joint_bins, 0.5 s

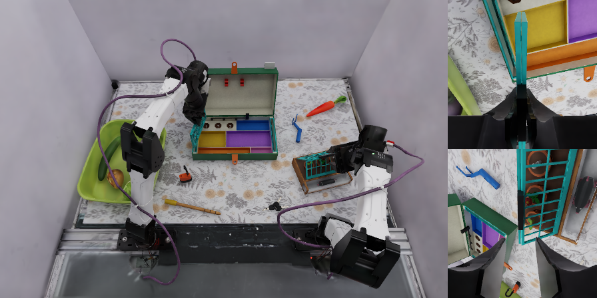R joints -20 55 47 -48 -8 61, 241 -334 165, 56 -7 -82, -81 -21 -54, 34. L joints -23 121 121 -75 0 -10, 394 132 168, 23 -10 -97, -22 -97 4, 8. Camera -209 11 972, 51 3 -86, 1 -100 -3

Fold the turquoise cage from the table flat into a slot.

128 128 128 128 128 128 93 131 135 138 124 124 118 0
